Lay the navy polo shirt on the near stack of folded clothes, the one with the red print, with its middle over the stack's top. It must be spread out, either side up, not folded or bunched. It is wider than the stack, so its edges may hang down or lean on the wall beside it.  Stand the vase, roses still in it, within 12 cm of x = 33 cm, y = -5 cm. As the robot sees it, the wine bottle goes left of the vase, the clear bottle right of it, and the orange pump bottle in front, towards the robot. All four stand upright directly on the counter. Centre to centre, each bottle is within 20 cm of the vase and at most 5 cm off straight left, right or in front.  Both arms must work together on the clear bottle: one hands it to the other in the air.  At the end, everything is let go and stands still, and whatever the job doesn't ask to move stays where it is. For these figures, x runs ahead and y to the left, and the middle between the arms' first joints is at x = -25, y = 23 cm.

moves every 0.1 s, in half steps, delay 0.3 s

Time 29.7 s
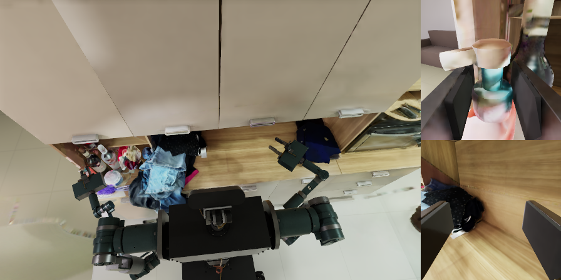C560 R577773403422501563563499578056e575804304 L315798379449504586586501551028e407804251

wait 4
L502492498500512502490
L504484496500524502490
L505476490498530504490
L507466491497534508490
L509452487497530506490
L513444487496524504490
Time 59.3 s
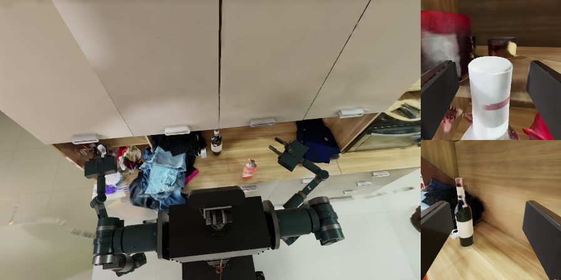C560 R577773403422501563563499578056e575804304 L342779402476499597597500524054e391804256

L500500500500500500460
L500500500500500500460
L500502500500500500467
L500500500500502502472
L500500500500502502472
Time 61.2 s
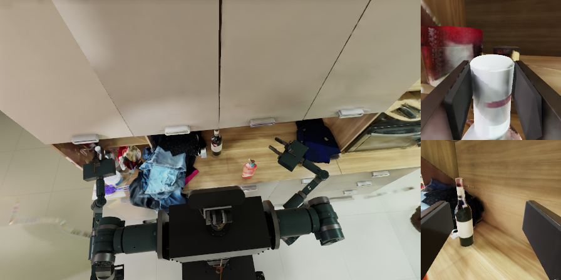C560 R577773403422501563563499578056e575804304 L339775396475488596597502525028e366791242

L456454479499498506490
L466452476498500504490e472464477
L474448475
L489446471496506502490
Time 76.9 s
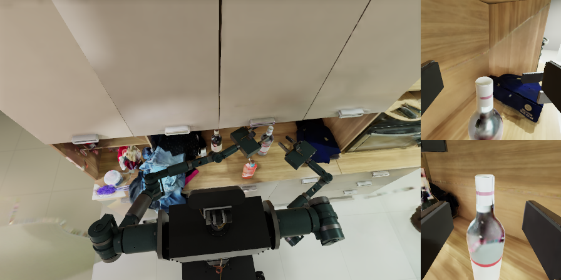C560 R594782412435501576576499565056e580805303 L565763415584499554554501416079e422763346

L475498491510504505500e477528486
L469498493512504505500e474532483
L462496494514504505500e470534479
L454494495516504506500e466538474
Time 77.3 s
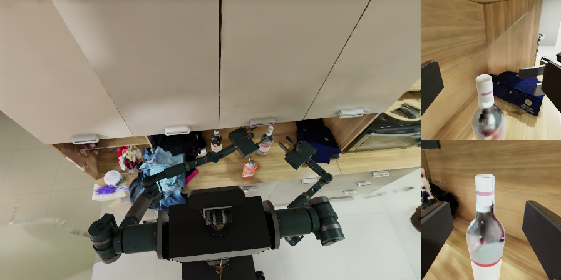C560 R594782412435501576576499565056e580805303 L561762413586500551551509415079e418767343

L448492497519504506500e465540470
L440492500523502506500e463542468
L430492499525502509500e460542462
L421492502527500509500e460544458
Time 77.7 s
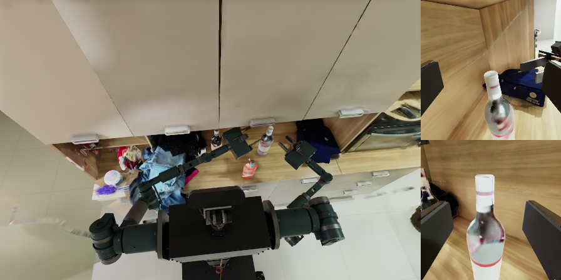C560 R594782412435501576576499565056e580805303 L552761412588497548547524415079e411775338

L409494507529498509500e459544452
L403498502533498511500e457544447
L397498502535496514500e457540445
L389502503537494516500e456538439
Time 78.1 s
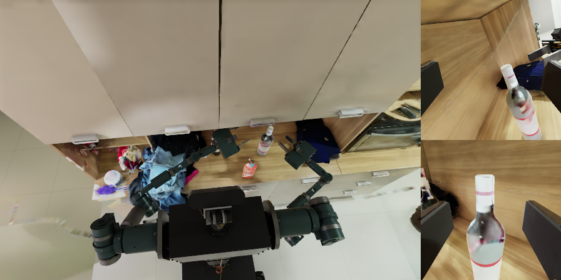C560 R594782412435501576576499565056e580805303 L538759411588494546544542421079e404783331

L383506502540492518500e456536435
L378510498542490520500e457534431
L372516493542490524500e457532427
L369520487541490528500e457526425
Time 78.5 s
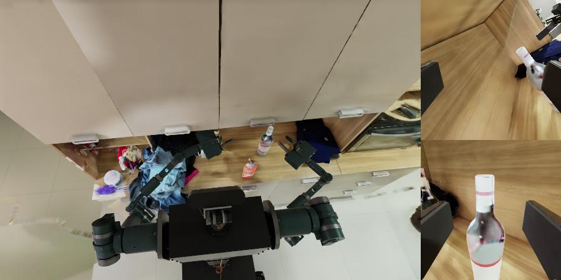C560 R594782412435501576576499565056e580805303 L512759411588491547539571441079e394793317

L369520485543488529500e458522423
L367524480543488533500e460518424
L370530473541490536500e462514422
L374528469540490538500e464508424
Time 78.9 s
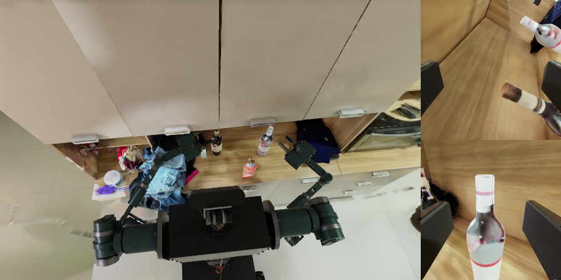C560 R594782412435501576576499565056e580805303 L484763409586493551524593472079e385798301

L377530463538490540500e464504424
L383530460536492542500e465500426
L388532456534494544500e467496428
L396528453532496543500e471492431
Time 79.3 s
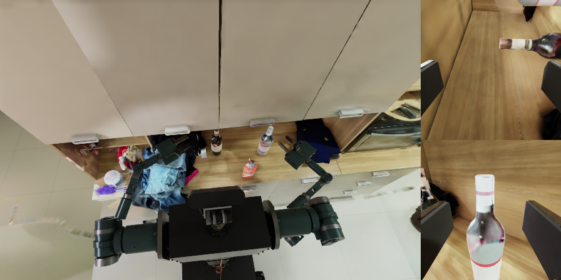C560 R594782412435501576576499565056e580805303 L457769402583501556496600504079e377800285

L402526452530498545500e472490435
L407526450528500545500e474488439
L413524451526500543500e476486441
L420522452522502540500e477484445
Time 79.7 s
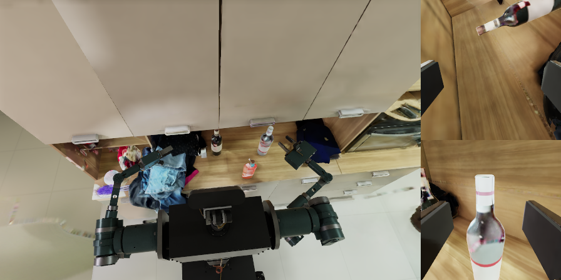C560 R594782412435501576576499565056e580805303 L435775392579515560462588528079e370799271

L430518455518504538500e480484456
L436514457516504536500e482484460
L446512462513504531500e486486464
L455512467509504527500e487486471
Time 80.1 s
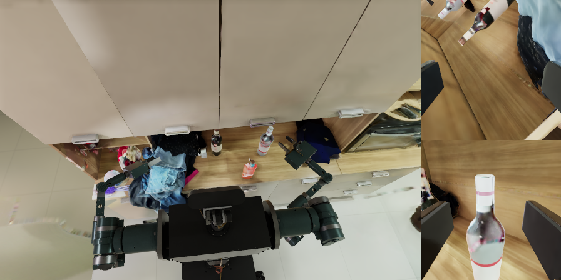C560 R594782412435501576576499565056e580805303 L419779383574527562440569542079e366796260

L461508472508502523500e489488475
L470506479506502519500e492490479
L480504484505502515500e495494487
L489502491503502508500e497496492
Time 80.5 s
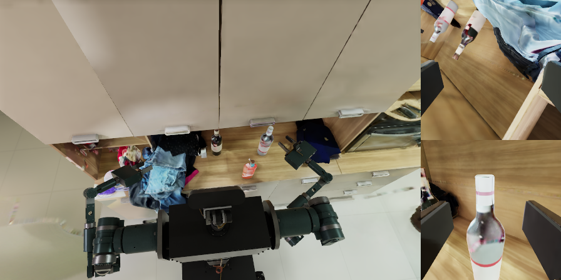C560 R594782412435501576576499565056e580805303 L407782374568538563427547550079e363793253

L496500498e498498498
hold
hold
hold
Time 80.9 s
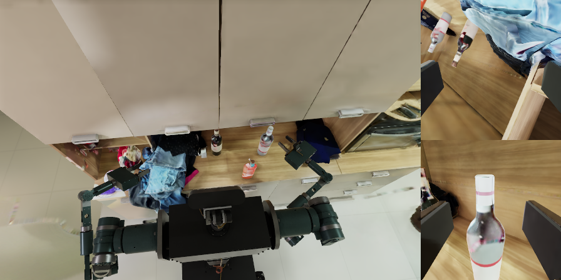C560 R594782412435501576576499565056e580805303 L404783372566542563425541552079e362792250

hold
L496500502e502502500
L481506508504498502500e508506503
L460512516507496507500e514510503
L441516522511496509500e517514510
L429522525513496509500e523516514
L419528524515496510500e528520517
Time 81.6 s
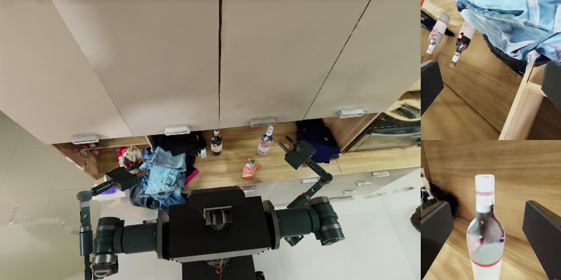C560 R594782412435501576576499565056e580805303 L400784373564542564423537552079e363793251

L413532521517496510500e532522521
L414538517515496510500e536522524
L418544512515496510500e536522526
L425548506517496508500e538520524
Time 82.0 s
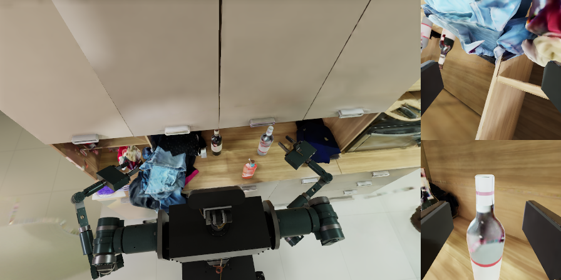C560 R594782412435501576576499565056e580805303 L382790378559540571419524554079e369797254

L436550499518498506500e540520524
L448550497516498506500e538518526
L458550496516498504500e536514524
L473546493516500502500e534512524
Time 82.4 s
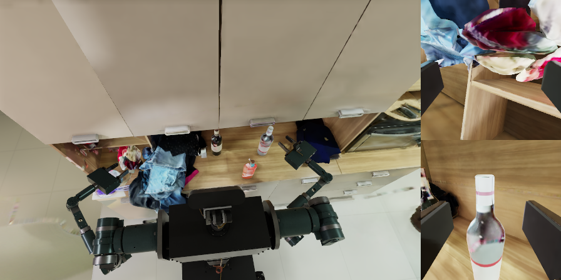C560 R594782412435501576576499565056e580805303 L367800379555535576417512555079e376801258

L481542494514500501500e530510521
L488534495512500501500e524508519
L494524495508500499500e519506514
L496514498e509502507
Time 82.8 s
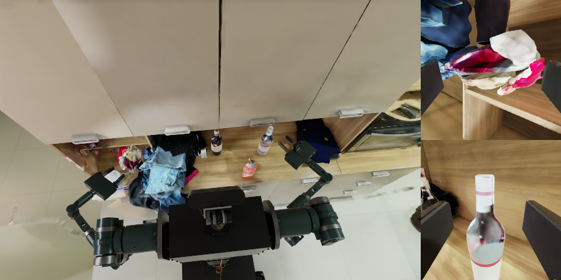C560 R594782412435501576576499565056e580805303 L359811378554527580417502556079e384804264

L498504502e504500502
L500500502
hold
hold
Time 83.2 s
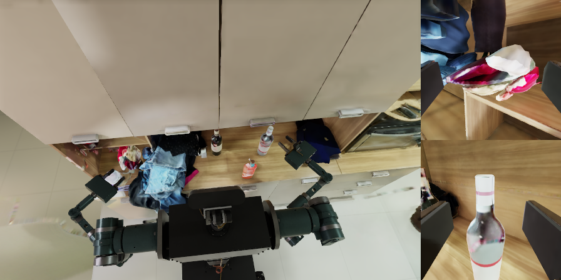C560 R594782412435501576576499565056e580805303 L358815377554524581417501556079e386805267

hold
L522518536502502500500e502502520
L575556616500510498500e499502564
L622578663498518500500e494496598
L606562625498516504500e496494580
L551522553498508502500e498496538
L511502509
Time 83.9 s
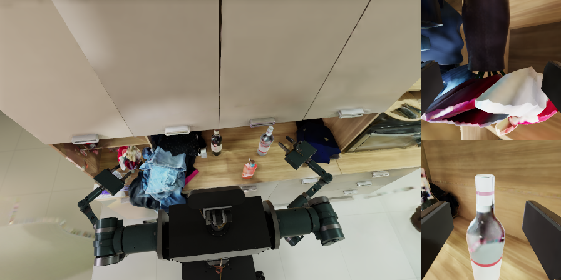C560 R594782412435501576576499565056e580805303 L372826398559525577421501561079e386805275

hold
hold
hold
hold
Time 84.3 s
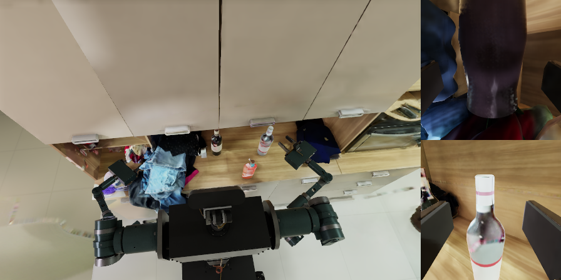C560 R594782412435501576576499565056e580805303 L379829405562526574423500564079e386805282

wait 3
L500500502500504500500
L500502504500506500500
L499502506502508500500
L502502504502506500500
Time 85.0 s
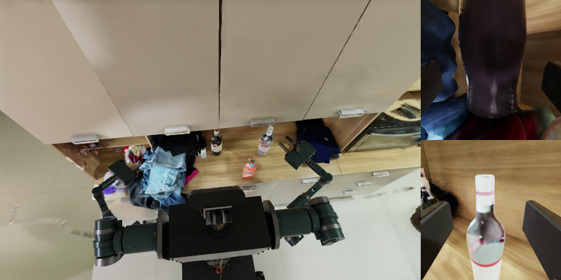C560 R594782412435501576576499565056e580805303 L379829405562526574424501564079e386805283

L500500504500504502500
L502502502500508502500
L502502504500508500500
L500502504500506500500
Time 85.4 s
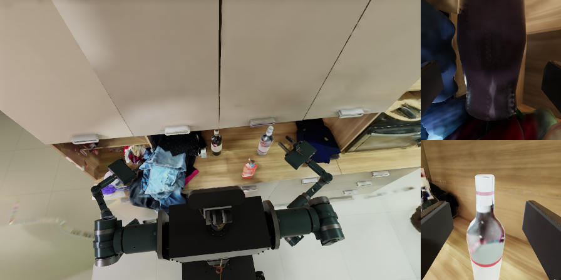C560 R594782412435501576576499565056e580805303 L379829406565525572426500567079e383804285

L502500502500506500500
L502500504500506500500
L502502504500506500500
L502502504500506500500
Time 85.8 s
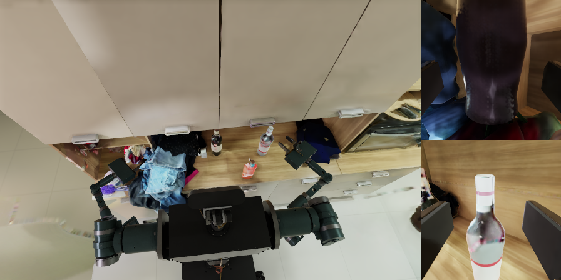C560 R594782412435501576576499565056e580805303 L379830406568526569429500570079e381803288

L502500504500506500500
L502500504500506500500
L502500502
L504500502500504500500
